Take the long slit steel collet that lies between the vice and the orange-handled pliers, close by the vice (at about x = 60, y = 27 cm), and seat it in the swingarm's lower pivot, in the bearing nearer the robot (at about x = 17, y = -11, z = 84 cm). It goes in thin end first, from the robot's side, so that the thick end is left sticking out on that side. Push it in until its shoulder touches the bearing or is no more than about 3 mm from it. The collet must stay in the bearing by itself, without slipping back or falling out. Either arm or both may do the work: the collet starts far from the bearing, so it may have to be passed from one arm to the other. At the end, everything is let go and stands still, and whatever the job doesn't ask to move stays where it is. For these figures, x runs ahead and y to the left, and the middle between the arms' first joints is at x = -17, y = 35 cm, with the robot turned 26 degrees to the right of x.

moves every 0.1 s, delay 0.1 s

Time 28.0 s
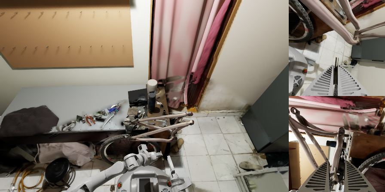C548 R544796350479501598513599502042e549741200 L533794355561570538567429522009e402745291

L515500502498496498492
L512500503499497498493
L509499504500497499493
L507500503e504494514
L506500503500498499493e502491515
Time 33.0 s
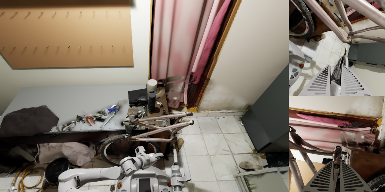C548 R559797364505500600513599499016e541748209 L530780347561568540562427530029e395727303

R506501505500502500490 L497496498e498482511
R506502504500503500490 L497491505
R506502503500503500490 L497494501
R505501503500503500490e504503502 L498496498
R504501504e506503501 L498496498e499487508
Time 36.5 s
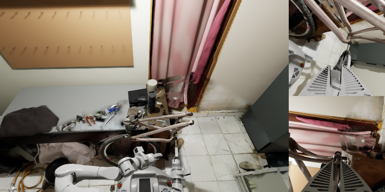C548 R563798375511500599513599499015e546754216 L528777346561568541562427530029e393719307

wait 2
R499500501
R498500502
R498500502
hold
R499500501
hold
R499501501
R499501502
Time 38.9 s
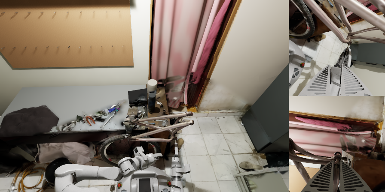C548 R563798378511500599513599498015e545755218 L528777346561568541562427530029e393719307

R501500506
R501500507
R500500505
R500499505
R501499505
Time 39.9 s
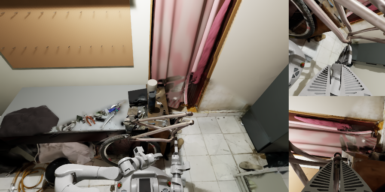C548 R563798383511500599513599498015e546758222 L528777346561568541562427530029e393719307

R501499505
R501499505
R501499506
R501498506
R501498506
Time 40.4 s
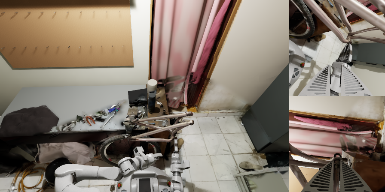C548 R564798386511500599513599498015e546759224 L528777346561568541562427530029e393719307

R501498505
R501498504
R501498503
R501498503
R501498502
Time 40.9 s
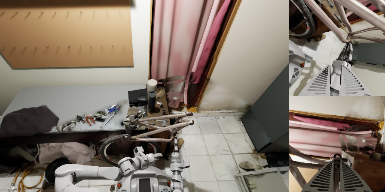C548 R564798387511501599513599498015e546759225 L528777346561568541562427530029e393719307

R500500500
hold
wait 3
R500500500500500500519
R500500500500500500519
R500499500500500500517
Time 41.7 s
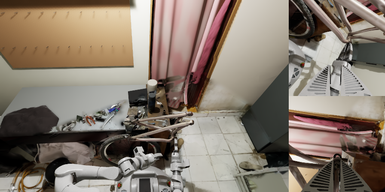C548 R564798387510500599513599498023e546759225 L528777346561568541562427530029e393719307

hold
hold
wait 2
R499500491
R498500483
R497501481
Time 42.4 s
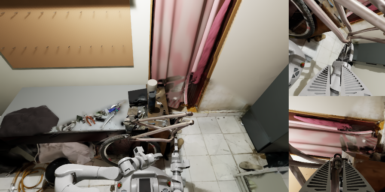C548 R564798386510500599513599498032e546759224 L528777346561568541562427530029e393719307

R498501483
R499500486
R500499489
R500499491
R500499492
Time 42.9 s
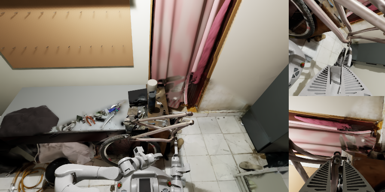C548 R563798379510501599513599498032e546756219 L528777346561568541562427530029e393719307

R500499492
R500499492
R500499493
R500499495
R500499497
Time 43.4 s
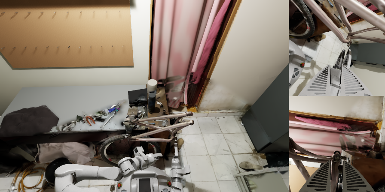C548 R562798376510501599513599498032e546754217 L528777346561568541562427530029e393719307

hold
hold
hold
hold
hold
hold
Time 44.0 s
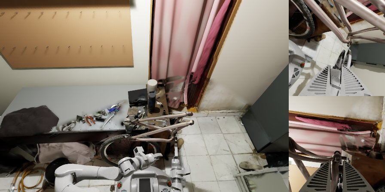C548 R562798375510500599513599498032e545754216 L528777346561568541562427530029e393719307

hold
hold
hold
hold
hold
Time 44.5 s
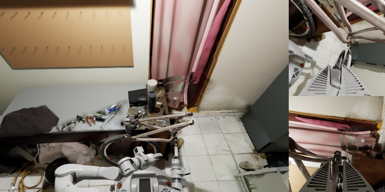C548 R562798375510500599513599498032e545754216 L528777346561568541562427530029e393719307

hold
hold
hold
hold
hold
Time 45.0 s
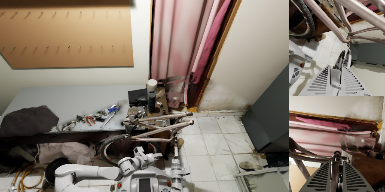C548 R562798375510500599513599498032e545754216 L528777346561568541562427530029e393719307

done
